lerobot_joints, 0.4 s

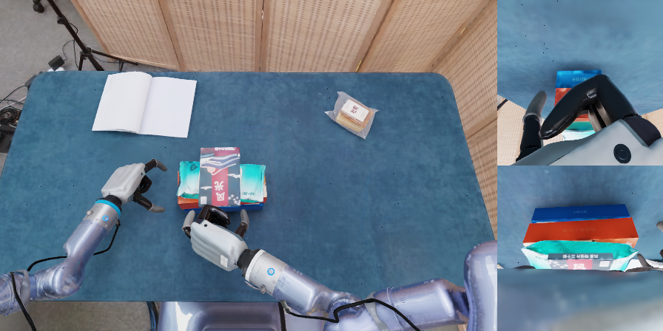R joints 64 -81 15 -120 -50 48 -120, 368 40 197, 56 1 -83, -2 100 0, 96, tips -34 68 137, -44 152 145, -40 75 88, -58 70 83, -71 71 70. L joints -45 -75 -11 -92 40 46 4, 458 202 78, 3 -69 -72, 100 4 1, 97, tips 6 71 139, 17 157 145, 25 77 92, 37 78 76, 51 81 63. Camera 229 -23 834, 37 0 -93, 1 -100 1
{"right_j1.pos": 64.2, "right_j2.pos": -80.8, "right_j3.pos": 15.4, "right_j4.pos": -119.6, "right_j5.pos": -50.5, "right_j6.pos": 48.1, "right_j7.pos": -119.8, "right_grip.pos": 94, "right_thumb_x.pos": -33.8, "right_thumb_y.pos": 68.5, "right_thumb_z.pos": 136.9, "right_index_x.pos": -44.2, "right_index_y.pos": 151.7, "right_index_z.pos": 145.0, "right_middle_x.pos": -40.2, "right_middle_y.pos": 75.0, "right_middle_z.pos": 88.5, "right_ring_x.pos": -57.8, "right_ring_y.pos": 70.4, "right_ring_z.pos": 83.4, "right_little_x.pos": -71.2, "right_little_y.pos": 71.0, "right_little_z.pos": 70.2, "left_j1.pos": -44.6, "left_j2.pos": -75.4, "left_j3.pos": -11.0, "left_j4.pos": -92.0, "left_j5.pos": 39.5, "left_j6.pos": 45.9, "left_j7.pos": 4.0, "left_grip.pos": 93, "left_thumb_x.pos": 5.8, "left_thumb_y.pos": 70.6, "left_thumb_z.pos": 138.6, "left_index_x.pos": 16.6, "left_index_y.pos": 157.4, "left_index_z.pos": 145.0, "left_middle_x.pos": 24.7, "left_middle_y.pos": 76.8, "left_middle_z.pos": 91.9, "left_ring_x.pos": 37.2, "left_ring_y.pos": 78.1, "left_ring_z.pos": 76.2, "left_little_x.pos": 51.0, "left_little_y.pos": 81.3, "left_little_z.pos": 62.6}

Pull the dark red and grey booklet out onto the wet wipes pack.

{"right_j1.pos": 64.5, "right_j2.pos": -80.7, "right_j3.pos": 14.6, "right_j4.pos": -123.3, "right_j5.pos": -48.6, "right_j6.pos": 51.2, "right_j7.pos": -122.8, "right_grip.pos": 100, "right_thumb_x.pos": -33.7, "right_thumb_y.pos": 69.1, "right_thumb_z.pos": 136.6, "right_index_x.pos": -44.2, "right_index_y.pos": 151.6, "right_index_z.pos": 145.0, "right_middle_x.pos": -40.2, "right_middle_y.pos": 75.0, "right_middle_z.pos": 88.5, "right_ring_x.pos": -57.8, "right_ring_y.pos": 70.4, "right_ring_z.pos": 83.4, "right_little_x.pos": -71.2, "right_little_y.pos": 71.0, "right_little_z.pos": 70.2, "left_j1.pos": -44.6, "left_j2.pos": -75.4, "left_j3.pos": -11.0, "left_j4.pos": -92.0, "left_j5.pos": 39.5, "left_j6.pos": 45.9, "left_j7.pos": 4.0, "left_grip.pos": 98, "left_thumb_x.pos": 5.8, "left_thumb_y.pos": 70.8, "left_thumb_z.pos": 138.5, "left_index_x.pos": 16.6, "left_index_y.pos": 157.2, "left_index_z.pos": 145.0, "left_middle_x.pos": 24.7, "left_middle_y.pos": 76.8, "left_middle_z.pos": 91.9, "left_ring_x.pos": 37.2, "left_ring_y.pos": 78.1, "left_ring_z.pos": 76.2, "left_little_x.pos": 51.0, "left_little_y.pos": 81.3, "left_little_z.pos": 62.6}
